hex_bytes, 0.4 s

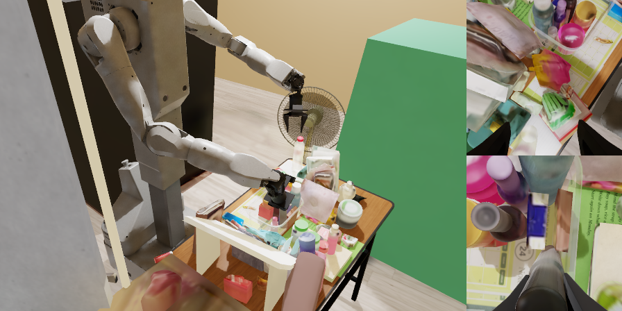R 195 1034 1143, 24 91 35, 83 0 -56, 28. L 275 874 1478, -4 84 -55, -100 0 7, 57. Base. Camera 1165, 0 57 83, 100 0 0

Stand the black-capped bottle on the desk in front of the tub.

90861C5C387E814805C698008008008008008005C2800800800
